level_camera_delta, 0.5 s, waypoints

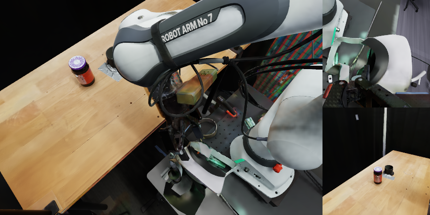R 85 527 146, 43 64 -64, -52 -41 -75, 88. Camera 770, 0 89 45, 100 0 0

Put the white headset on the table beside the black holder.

R531554447499504500499
